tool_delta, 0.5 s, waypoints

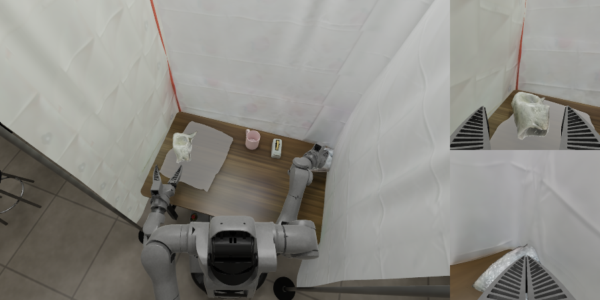R 553 1240 654, 67 54 52, 70 -21 -68, 0. L -286 1184 541, 6 21 98, 99 -11 -4, 119. Camera 1375, 0 88 48, 100 0 0

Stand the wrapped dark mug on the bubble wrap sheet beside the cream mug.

R497506494501502500500 L500500500500500500501
